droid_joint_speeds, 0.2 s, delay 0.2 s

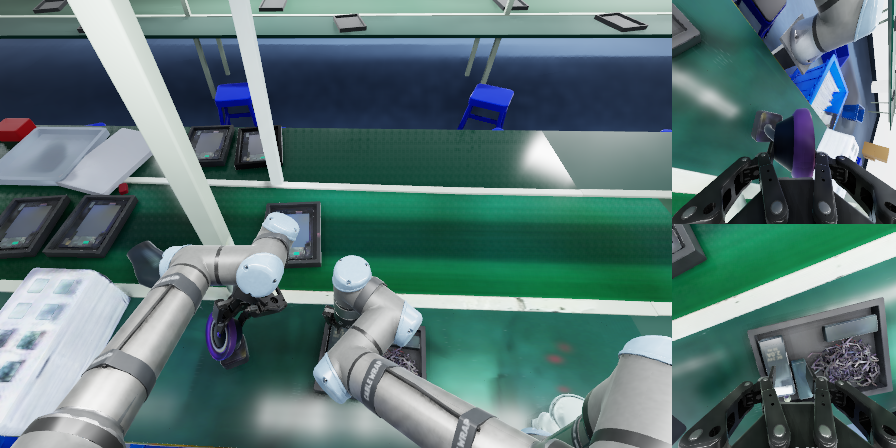R joints -40 -96 -118 -55 90 69, 406 -4 102, 0 0 -100, -34 -94 0, 51. L joints -88 -93 -109 -94 119 135, 375 288 197, -39 47 -79, -51 60 62, 52. Camera 64 0 965, 64 4 -76, 4 -100 -2

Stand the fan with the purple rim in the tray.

[-0.45, 0.04, -0.10, 0.06, 0.00, 1.06, 0.64, -0.33, -0.33, 0.46, -0.30, -0.28, -0.50, 0.86]
